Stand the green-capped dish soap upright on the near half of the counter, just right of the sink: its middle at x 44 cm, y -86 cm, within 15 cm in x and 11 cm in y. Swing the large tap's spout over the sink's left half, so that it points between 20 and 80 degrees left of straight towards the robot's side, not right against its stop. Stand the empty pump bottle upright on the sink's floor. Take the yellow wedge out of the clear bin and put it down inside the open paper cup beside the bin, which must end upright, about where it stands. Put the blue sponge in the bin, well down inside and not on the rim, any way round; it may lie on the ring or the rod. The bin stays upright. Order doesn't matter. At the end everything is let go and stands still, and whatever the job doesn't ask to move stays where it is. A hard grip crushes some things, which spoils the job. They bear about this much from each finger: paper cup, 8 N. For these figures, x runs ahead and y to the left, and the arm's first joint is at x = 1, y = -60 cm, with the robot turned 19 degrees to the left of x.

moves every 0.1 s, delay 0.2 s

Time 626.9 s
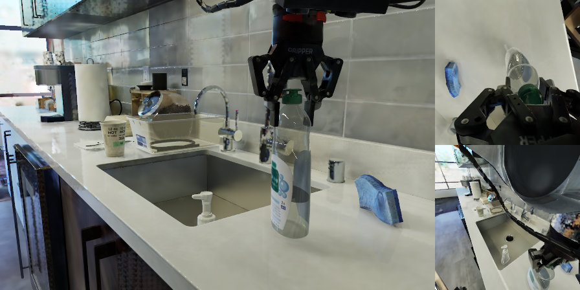C511 R528520383498600503401499483051e415420360

R498502490497497499490
R499501491497497499490
R500501492498497498490
R501503492498497498490
R501504492497497498490
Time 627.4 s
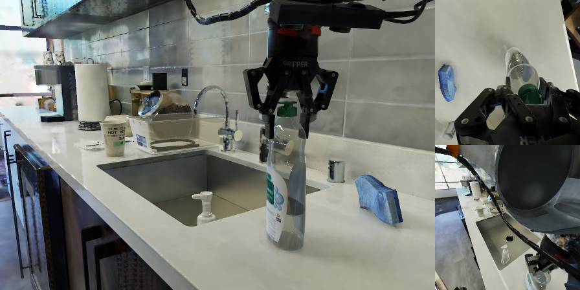C511 R526523382498600502401498483051e415420359

R501504492497497499538
R501504492497497499538
R501504492497497499538
R500504492497497499530
R500503492497497500521
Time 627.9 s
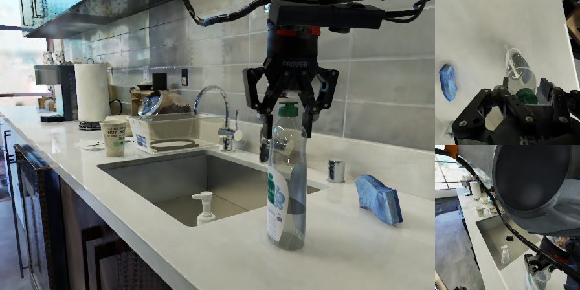C511 R527524382499600503401500483067e415420359

R500502493498498500512
R500500496
hold
hold
hold
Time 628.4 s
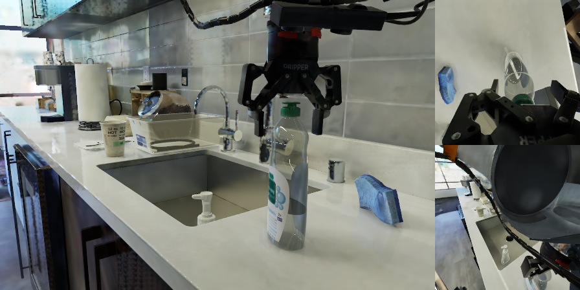C511 R527525379499600501402500481089e415420359

hold
hold
hold
hold
hold
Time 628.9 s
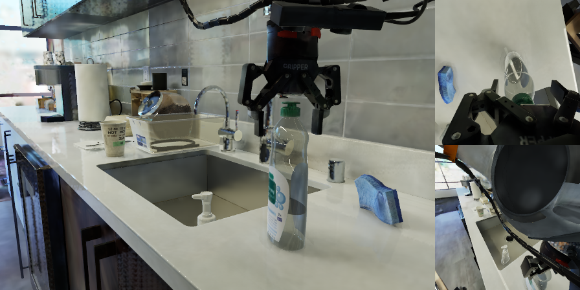C511 R527524380500600500402500481089e414420359

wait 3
R500487500
R500475500
R500457500
R500442500
R509445505502500500500
R518454510504501499500
R529474516507501499500
R537490523510501500500
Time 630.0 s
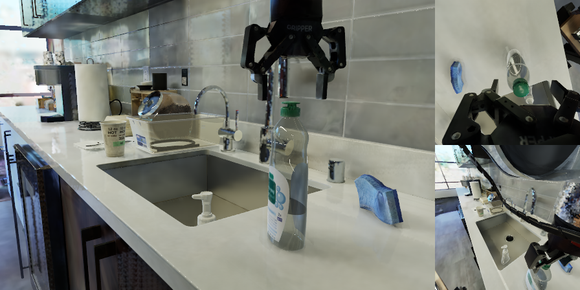C511 R529508380502600502402502480089e413420358

R544501525511500500500
R550508525512500500500
R554510525512500499500
R555511525512500498500
R555514524510500498500
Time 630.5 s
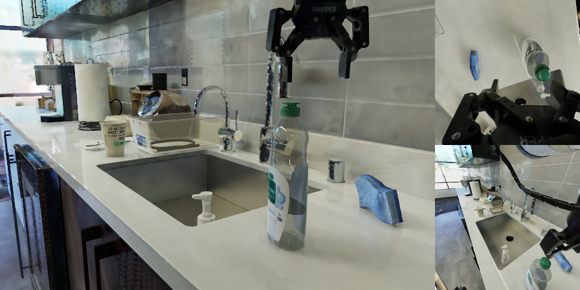C511 R541505388504599515402507482089e420422362

R553518524509500498500
R550524522508500498472
R548530521507500498472
R546533520506500498475
R542537519505500498485
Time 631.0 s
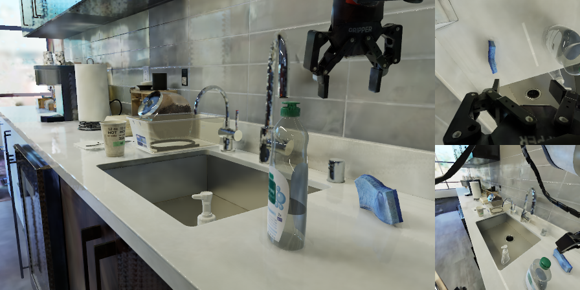C511 R556512395506597525402511484076e434427368

R539540519504499499494
R536541518503499499500
R528529514503499499500
R525527513
R523524512
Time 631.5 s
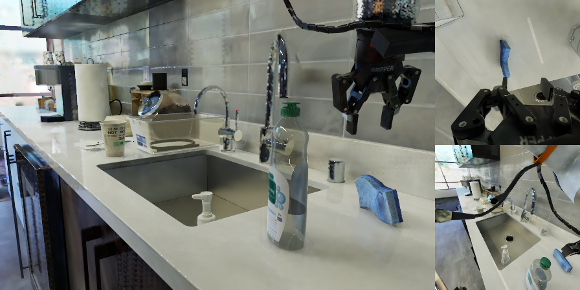C511 R566525399507596528402511485060e444433373

R521523511
R520522511
R518520510
R517517510
R515512509
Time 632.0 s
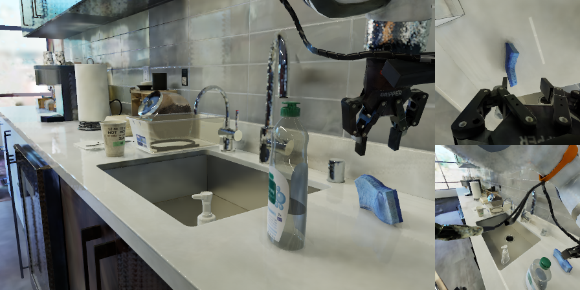C511 R570534401507596528402512485060e450438375

R514510508
R513509508
R512510508
R512511508
R511510508
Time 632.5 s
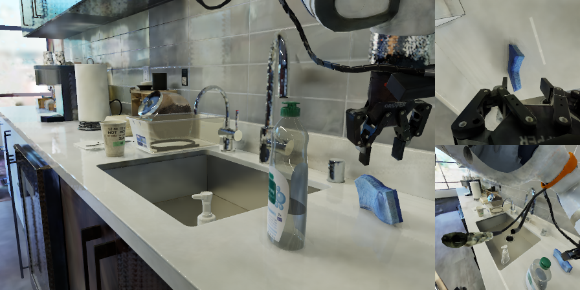C511 R573538402507596528402511485060e453440376

R510507508
R509505507
R509503507
R508502507
R508502506
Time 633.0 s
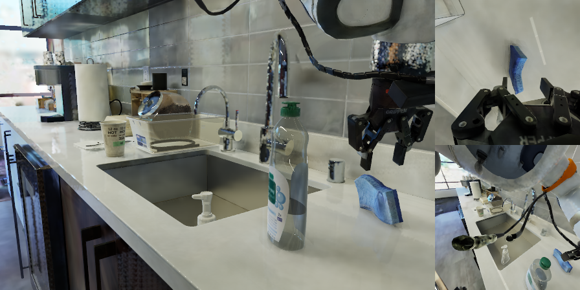C511 R574540403507596528402511484060e455442377

R507502505
R505502503
R503502502
hold
hold
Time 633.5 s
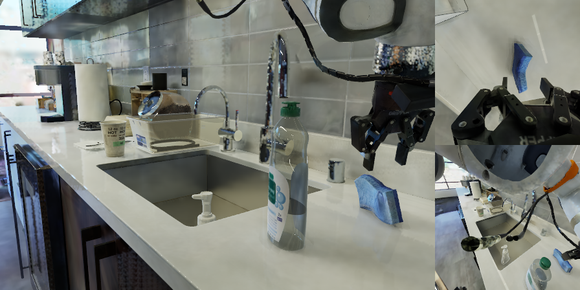C511 R576540404508595530402513484060e456443377

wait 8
R499510503
R499521507
R500535511
R501545513
R502543511
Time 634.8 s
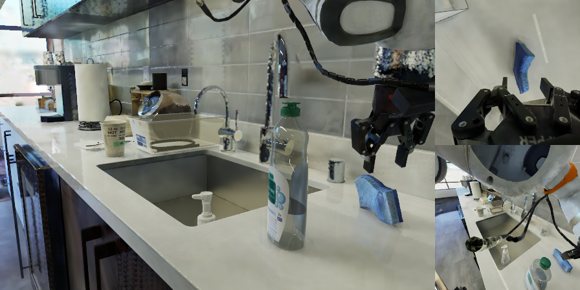C511 R576543406508595530402513484060e457444378

R502537508
R502522504499501500460
R502510502500500499460
R502502501500500499460
R502499501500500499460
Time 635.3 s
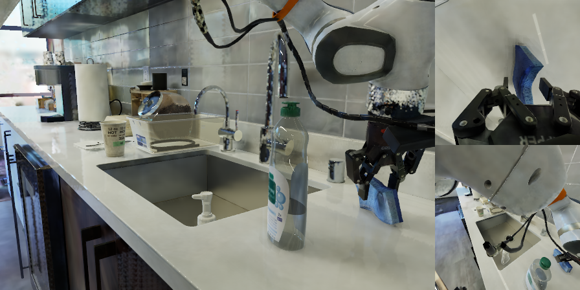C511 R576556409507595530402512485048e461449380

R501499501500500500462
R501500501500500500471
R501500501500500500480
R500500501500500500485
R500500501500500500485
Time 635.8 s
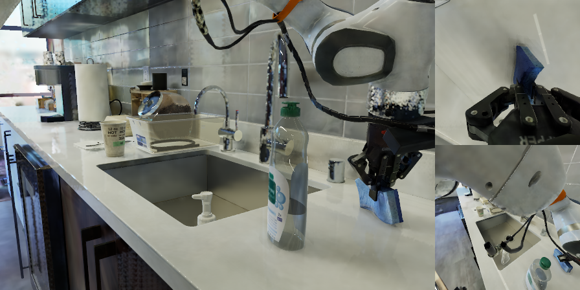C511 R577556409508595530402513485015e461449380

R500500501500500500486
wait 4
R500488500
R500475500
R499457499
R496442498
R494444495
R492453493497501502490
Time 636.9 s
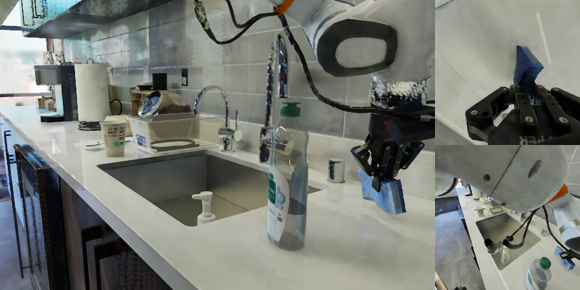C511 R579548411510594532402515484015e460448379

R491473492497501503490
R491489492496501503490
R492499492496501503490
R493502492496501503490
R493502492496502503490
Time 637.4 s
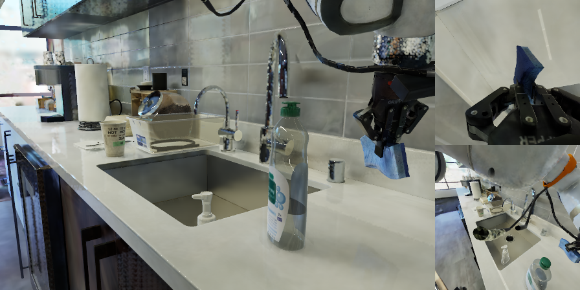C511 R578536411510594533403516484015e456444378

R494502492496502503490
R495501494497501502490
R496500496
R498499498
R498498499
